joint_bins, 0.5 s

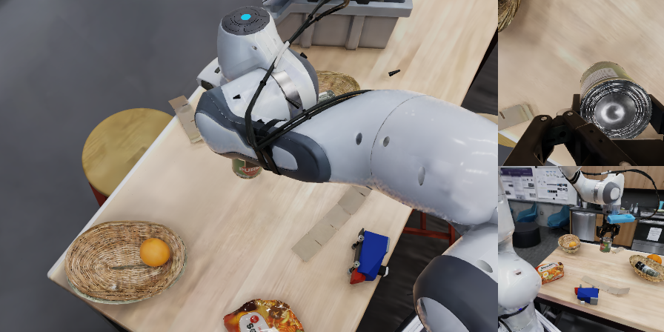R joints -5 -2 -5 -123 1 122 -64, 523 -93 161, -1 0 -100, -80 60 1, 68. Camera 148 269 997, 36 -35 -87, -70 -72 0

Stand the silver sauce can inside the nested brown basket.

140 131 143 133 129 127 155 80
